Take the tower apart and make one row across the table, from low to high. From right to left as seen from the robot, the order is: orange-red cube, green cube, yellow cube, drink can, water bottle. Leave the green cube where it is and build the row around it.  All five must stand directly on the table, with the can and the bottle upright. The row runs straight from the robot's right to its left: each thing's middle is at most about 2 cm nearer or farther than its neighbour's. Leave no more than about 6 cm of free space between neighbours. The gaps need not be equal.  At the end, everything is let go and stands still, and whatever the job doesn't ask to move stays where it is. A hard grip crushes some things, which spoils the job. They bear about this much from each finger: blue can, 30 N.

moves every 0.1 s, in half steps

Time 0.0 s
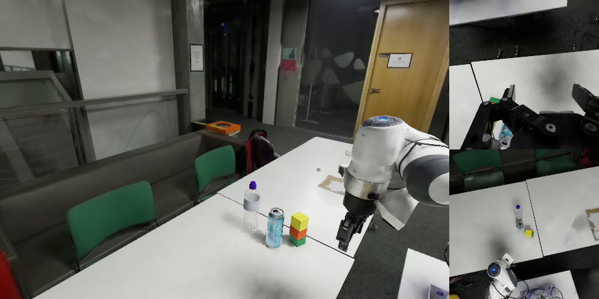C521 R586617382504600509427508433088e692516341

R489506527500492500500
R477512553497486500500
R475512559499486502500
R469514577497482500500
R463514585497478500500
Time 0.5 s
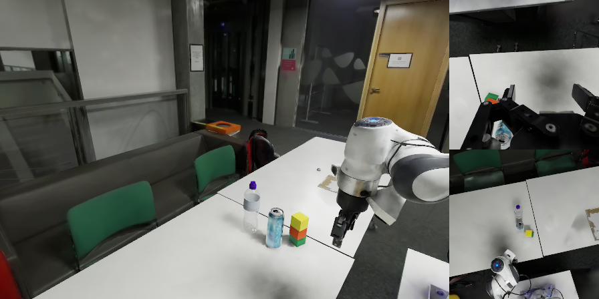C521 R583619389502600508431507428088e688515344

R456512592497476500500
R452512597497476500500
R450514600497474498500
R451516598497474498500
R450516600497474498500
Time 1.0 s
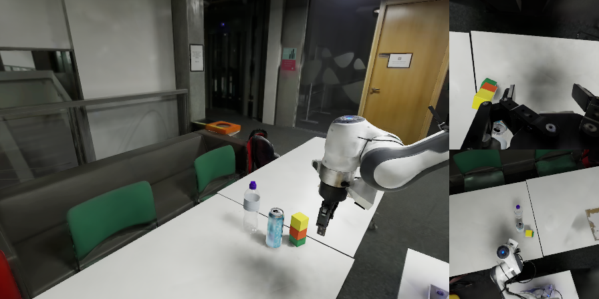C521 R578622403501600506441506420088e678511352

R448516601497474500500
R450516600497474500500
R448516601497474500500
R450516603498474499500
R450516603498474499500
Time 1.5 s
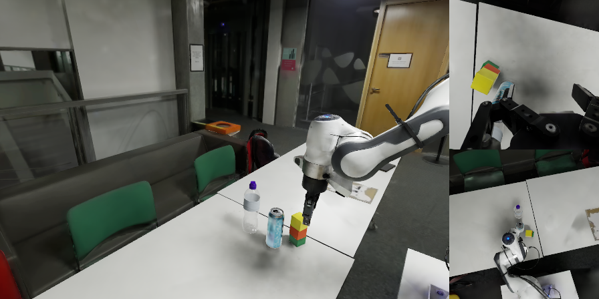C521 R571626421500600504454503411088e665511364

R449516604498472499500
R449518604497472500500
R449518604497474500500
R450520605498474499500
R452520604500474500500
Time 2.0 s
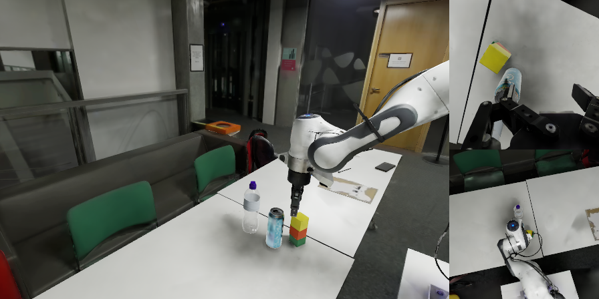C521 R564629437500600501468501405088e654513376

R454518598500474500500
R464514578500480500500
R469514567501484498500
R474514558501486498500
R479512552501486498500
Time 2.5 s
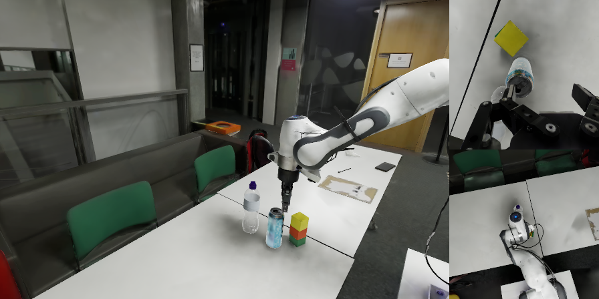C521 R558633448499600500477500403088e647517385

R482510547501488498500
R486508542501490498500
R488506539501492498500
R488504536501492498500
R489504534501492498500
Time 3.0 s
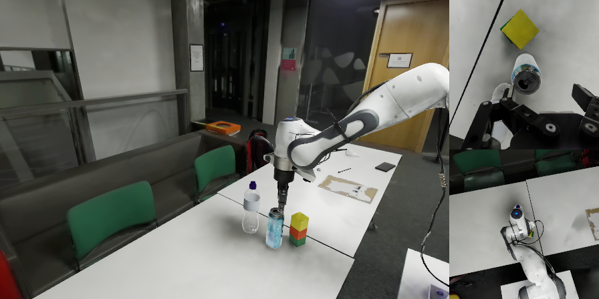C521 R556636452499600500481500402088e644519388

R492504534501492498500
R494502531501492498500
R495498526501494498500
R498496523
R498494519
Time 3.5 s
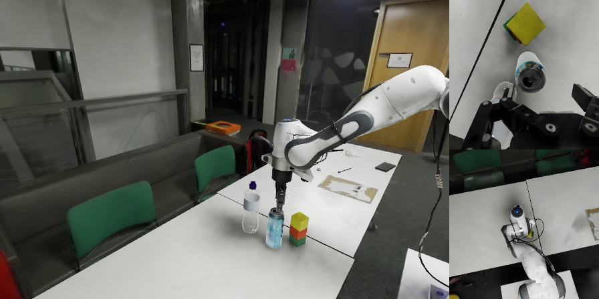C521 R555637455499600499483499402088e642520391

R500494517
R501492516
R501492516
R502494514
R504496508
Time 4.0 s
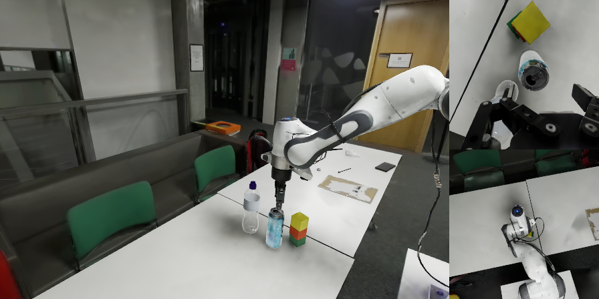C521 R554637456499600500484500401088e642521391

R502498504
R501500498
hold
hold
hold
R500526503
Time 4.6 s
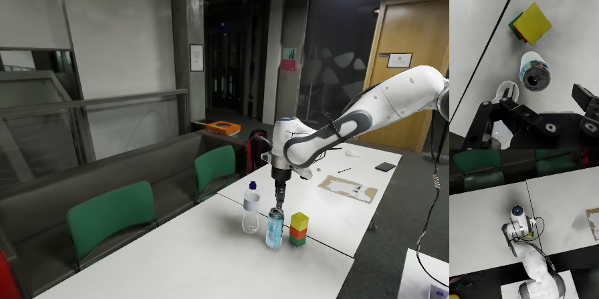C521 R555637457500600500484500401088e641521392

R500552507
R500550507
R497558510
R494556511
R494554511
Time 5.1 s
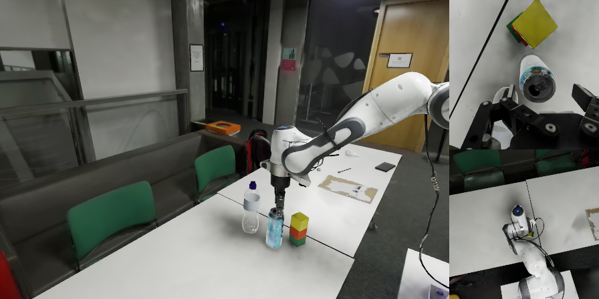C521 R556646457502600498485499401088e639524395

R496538509
R497534508
R495528506504500505500
R496526505504500505500
R496526505505502504500
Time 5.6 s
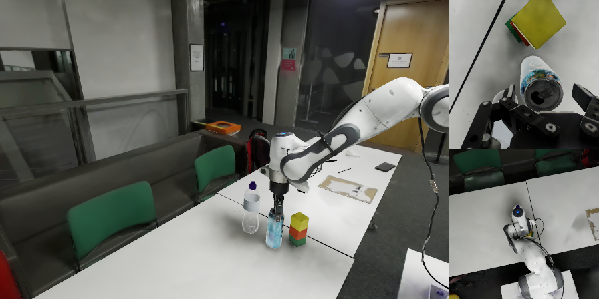C521 R555652457502600498485498401088e636526397

R496524505505502504500
R496524505504502505500
R496522505504502505500
R496520505504502505500
R498514503504502505500
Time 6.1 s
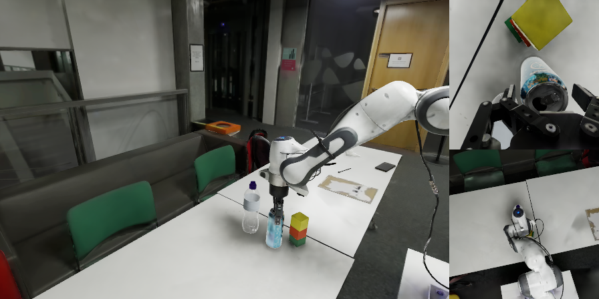C521 R555655458502600498485498401088e635527399

R498508503505502504500
R498504503505502504500
R496502505505502504500
R498502503504502505500
R498502503504502505500
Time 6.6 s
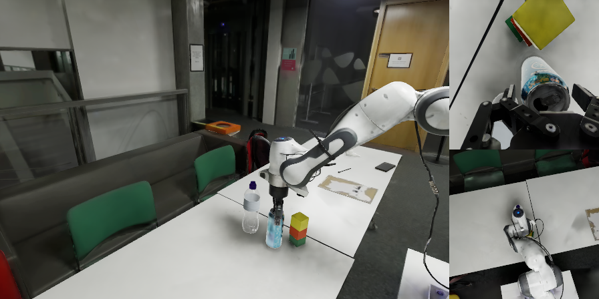C521 R555656458502600499486499401088e635527399

R499504502504502505500
R501504498
R504502495
R504500495
R502498497
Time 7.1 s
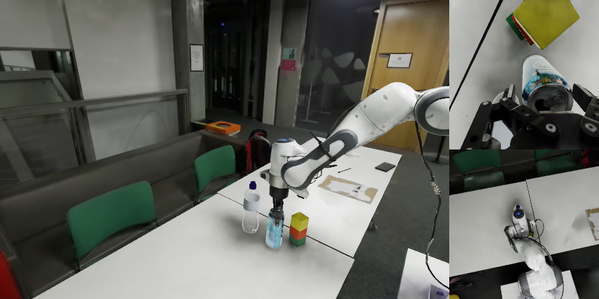C521 R555657458500600500486500401088e635527399

R502496497
R501494498
R500494497
R500494497500502500477
R501494496500502500477
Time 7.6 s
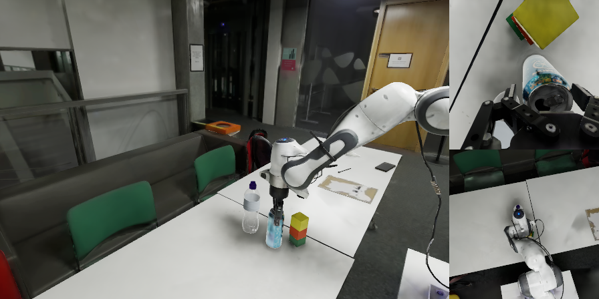C521 R555656459500600500485500401080e635527399

R502496497500500500480
R502498497498500499491
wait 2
R500488497
R498474499
R500458497
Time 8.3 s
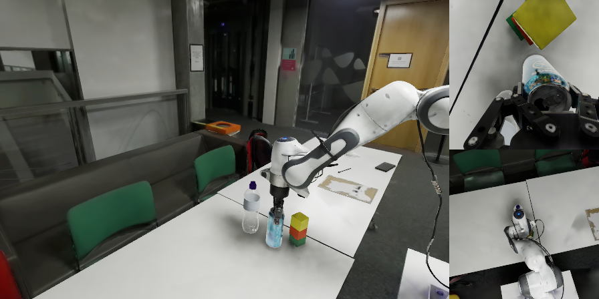C521 R555655458499600501485501401066e636526398

R500444497
R501454496
R501470496
R499486494
R499498494
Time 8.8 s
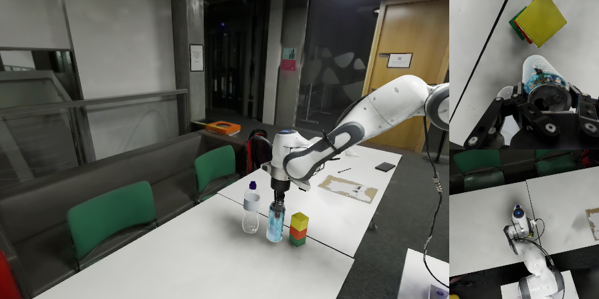C521 R555648459499600501484501401066e638524395

R499500494
R498500496
hold
R496500499
R493498502
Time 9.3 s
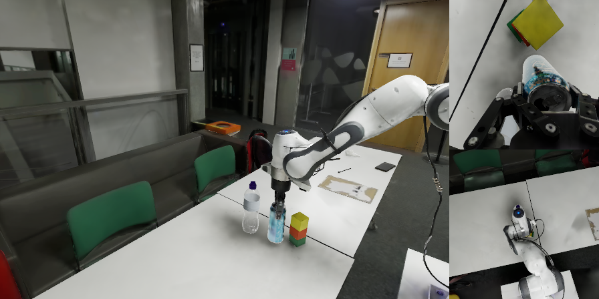C521 R556649458500600500484500401066e638524395

R493498502
R495500504
R496502505
R498504503
R499504504
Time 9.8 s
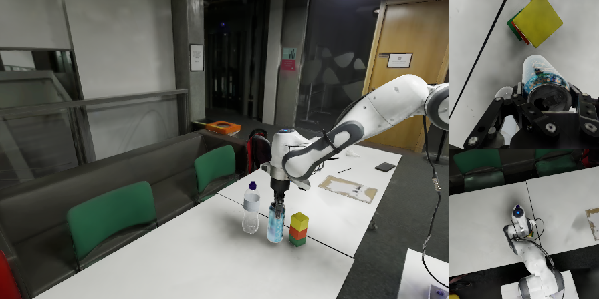C521 R555648458500600500485500401066e638524395

R499504504
R500504503
hold
hold
hold
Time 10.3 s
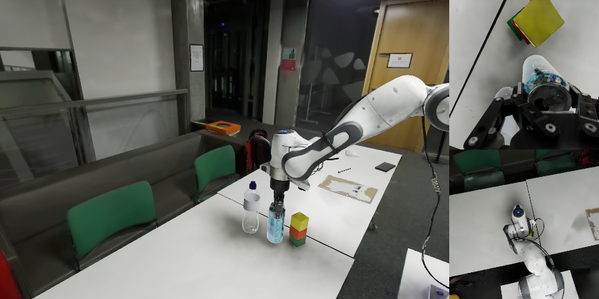C521 R555649458500600499485500401066e638524396

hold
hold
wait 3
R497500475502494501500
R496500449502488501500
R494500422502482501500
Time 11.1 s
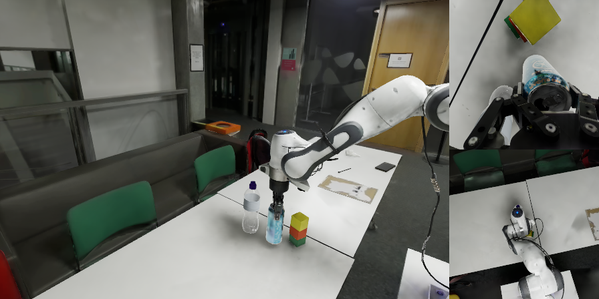C521 R553649455500600499488499401066e638524395

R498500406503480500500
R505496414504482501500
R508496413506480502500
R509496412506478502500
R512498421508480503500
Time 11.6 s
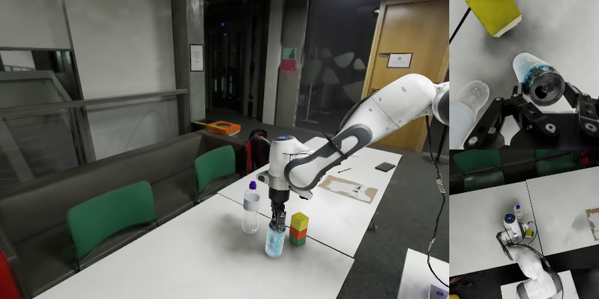C521 R551650439501600497501497400066e638522391

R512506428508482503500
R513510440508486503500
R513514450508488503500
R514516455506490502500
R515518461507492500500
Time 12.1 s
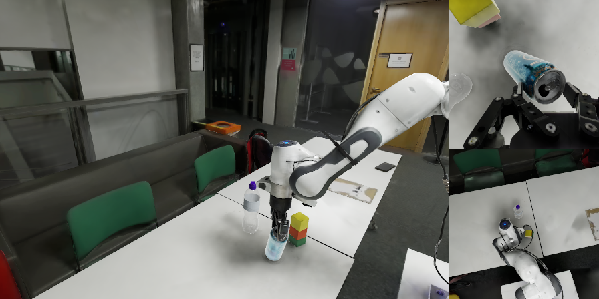C521 R550650429500600498508498400066e639520387

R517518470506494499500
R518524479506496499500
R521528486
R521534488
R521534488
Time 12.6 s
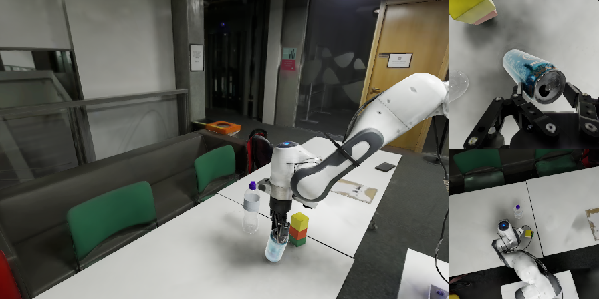C521 R549650427500600498510498401066e639520387

R521540488
R523546490
R523548490
R523546490
R526546489
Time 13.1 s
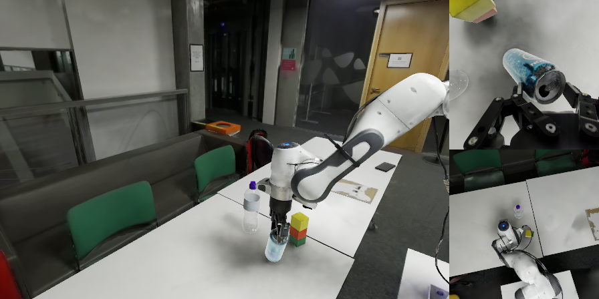C521 R549651427499600499510499401066e639520387

R526546489
R526546489
R527546491
R527546491
R527546491
R527546491
R527546491
R527546491
R527546491
R527546491
R527546491
R500500500500500500500
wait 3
R501498508493500500500
R501496516487500500500
R501494528480500500500
R500496540473500499500
R498498546470500500500
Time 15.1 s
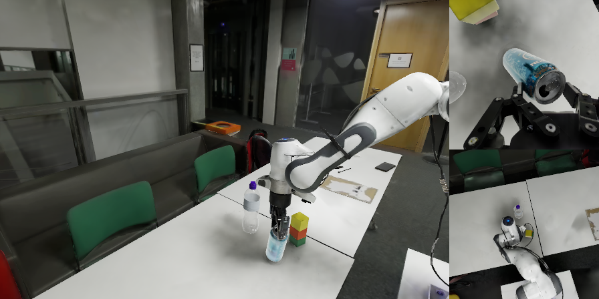C521 R549649429499599490510490401066e639521389

R495500546467500500500
R492504534474500501500
R489506527477498500500
R490508520480498500500
R491506518480500500500
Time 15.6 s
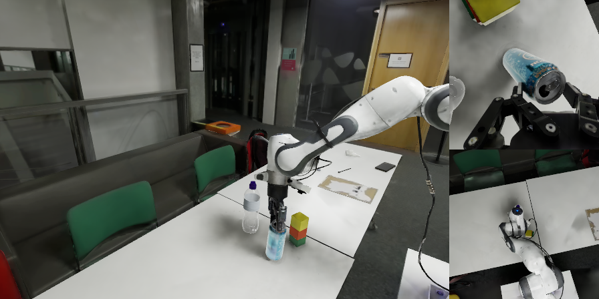C521 R550649437498596472511472405066e637526398

R492504517484500501500
R494504518486500499500
R497504518486500499500
R497504518486500499500
R497506518487500500500
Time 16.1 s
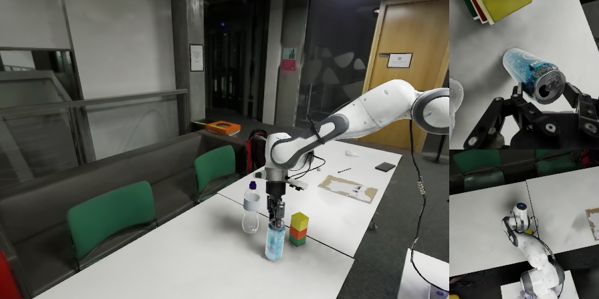C521 R549649440498593463511464407066e636529403

R496506512490500500500
R495506506
R496504502
hold
hold
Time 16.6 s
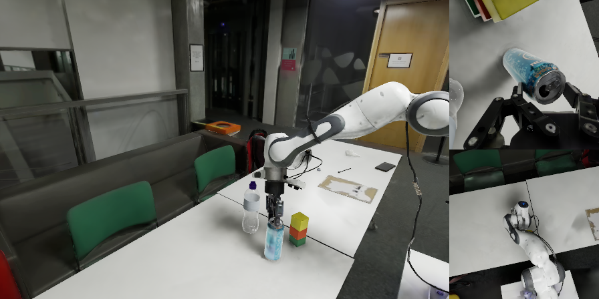C521 R549650441498592460511461409066e635531405

hold
hold
hold
hold
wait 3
R500500500501502498522
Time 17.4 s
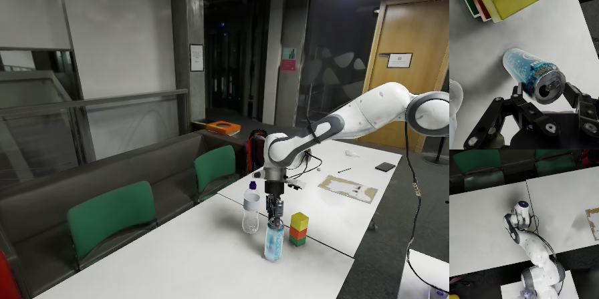C521 R549650441498591460511460409067e635531405

R500500500501502498522
R502500501501502498520
R502500501501502498510
hold
hold
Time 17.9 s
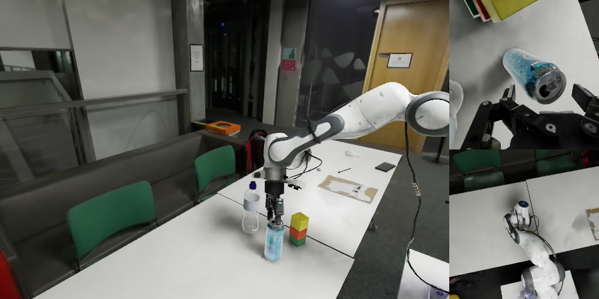C521 R549650441498591460511460409088e635531405

R504502501517500498500
R506504502532498497500
R507508500547498498500
R513510492554498498500
R521510488556498499500
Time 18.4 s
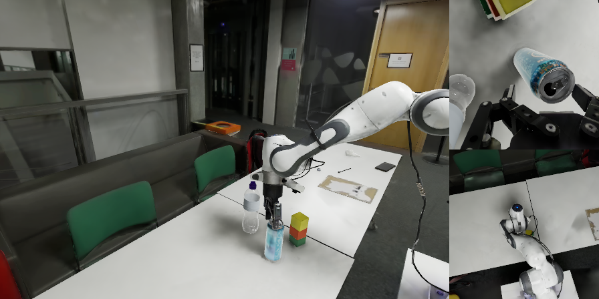C521 R547652442500598478510478403088e635529401

R530510490550500500500
R532510494544500501500
R530510497529500502500
R526510499519500502500
R520510503510500503500
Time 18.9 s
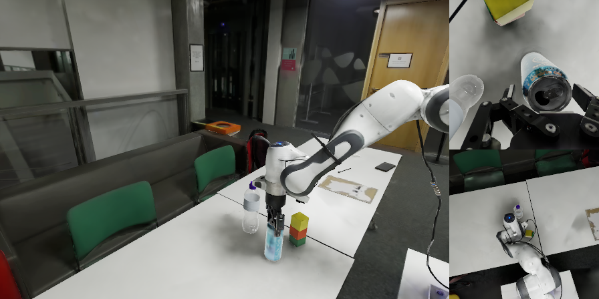C521 R549656441502600496510496401088e635525395

R516508505510498503500
R515504504508498503500
R512500501508498503500
R510498500508498503500
R508498499508498503500
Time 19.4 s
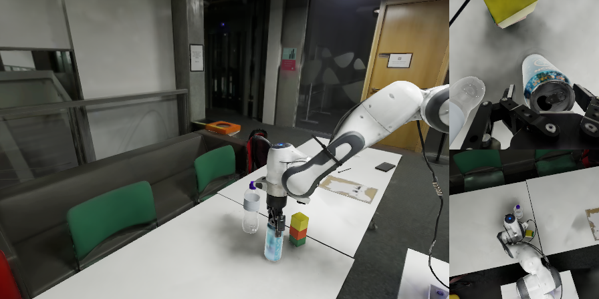C521 R550656442501600497510497401088e635525395

R508498499506498502500
R510498497
R508494499
R506494499
R504496501
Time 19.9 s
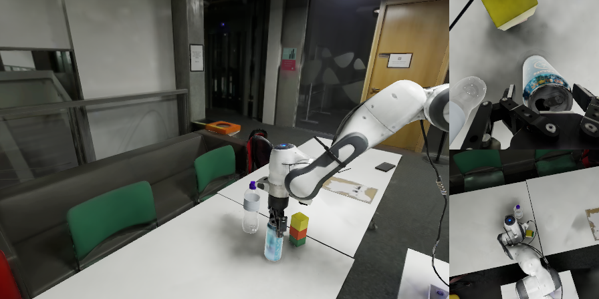C521 R551656441501600500511500401088e636524393

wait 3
R497502500
R497502500
R497502500
R497502500
R497502500
R497502500
R497502500500500500477
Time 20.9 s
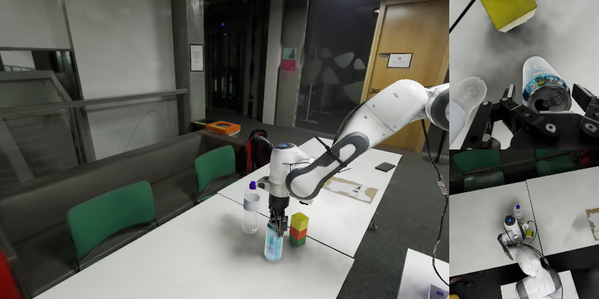C521 R551656441501600500511500401088e636524393

R497502500500500500477
R497502500500500500480
R497502500500500500491
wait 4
R497490498
R497478498
R500472480
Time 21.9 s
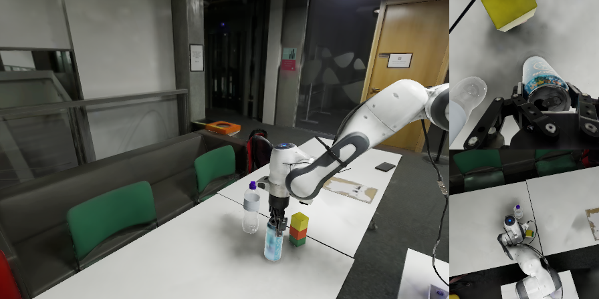C521 R551656441500600500511500401066e636524392

R503468462
R508470446
R516474439
R523478440
R526482452
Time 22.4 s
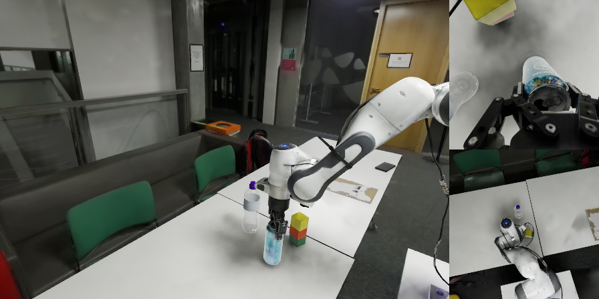C521 R550654434500600500511500401066e637522390

R525484461
R523486467
R520486470
R517488470
R516488469
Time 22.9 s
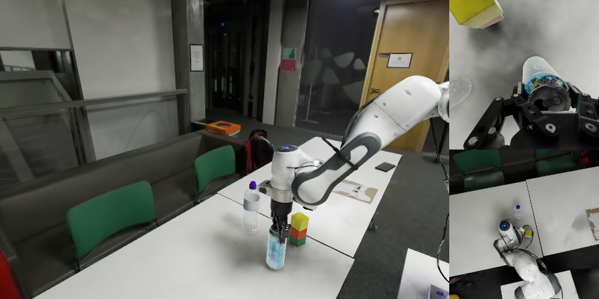C521 R551654430501600500511500401066e638521388

R516488469
R515486474
R514486481
R512484487
R513486490
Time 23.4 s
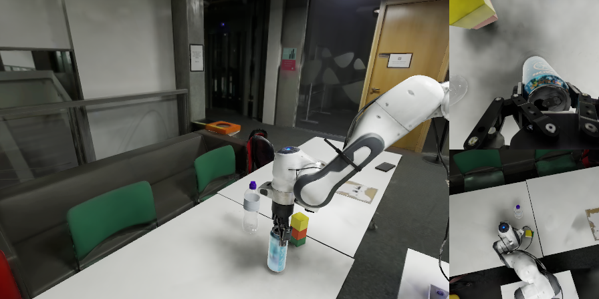C521 R552654427501600500511500401066e639520386

R512486491
R510486490
R510488490
R506490492
R505494494
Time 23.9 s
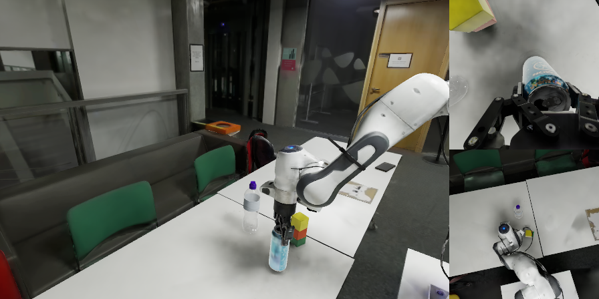C521 R553652426501600501511500401066e640519385

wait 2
R499504502
R498504503
R498502503
R498502503
R498502503
R498502503
R498502503
R498502503
R496502502
R496502502
R496502502
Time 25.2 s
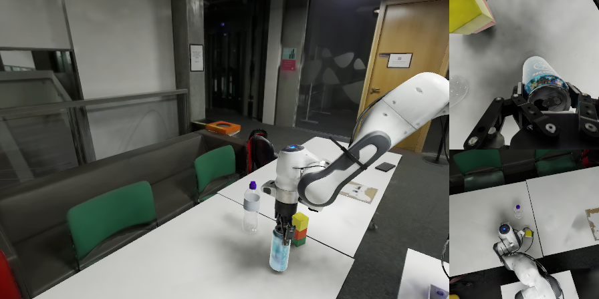C521 R554652426501600500511500401066e641519385

R496502502
R496508502
R494514501
R494516501
R497516500
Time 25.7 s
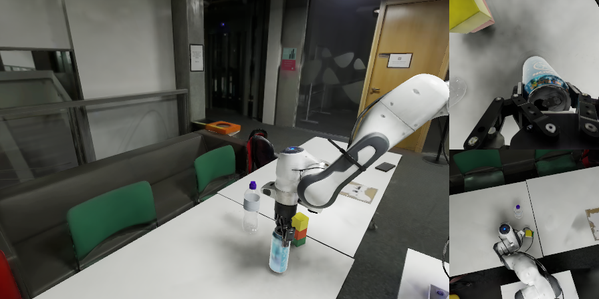C521 R553653426500600500511500401066e640519385

R496516502
R498510503
R498506503
R498502503
R499500504
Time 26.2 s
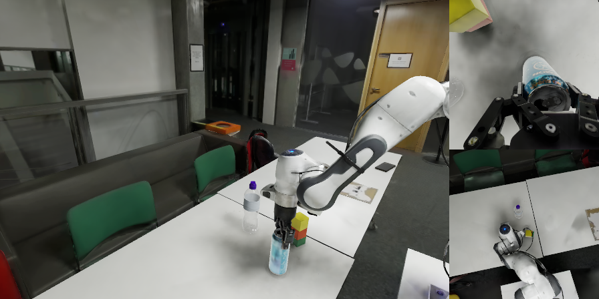C521 R553655425500600499511499401066e639520386

R499498504
R499500504
hold
hold
hold
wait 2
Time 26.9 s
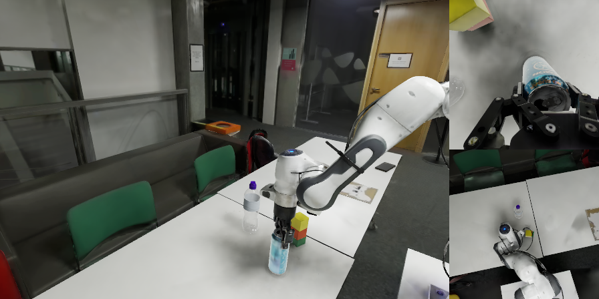C521 R553656426500600500511500401066e639520386

hold
hold
R502498501500502500522
R502498501500502500522
R500498500500502500520
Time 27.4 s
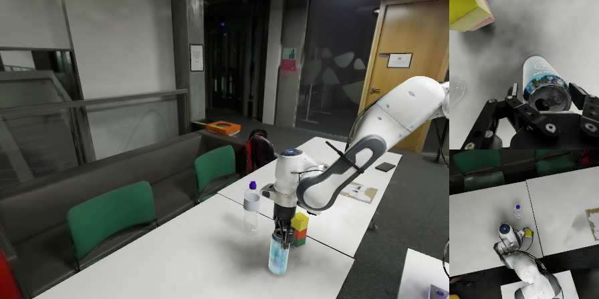C521 R553656426500600500511500401078e639520386

R501498498500502500510
R501468498
R501438498
R506398499
R514368498498498499500
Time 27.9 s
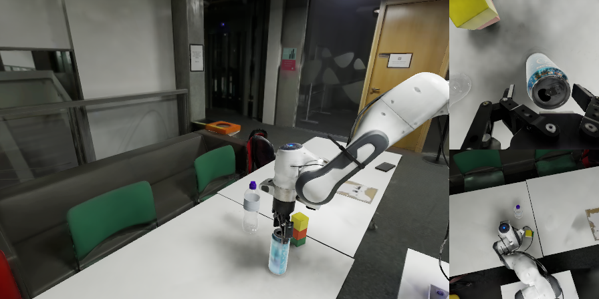C521 R552651427500600501511501401088e640519385

R534382515498486499500
R554408531496474499500
R561444536496470499500
R567482543494468498500
R570510543494466498500
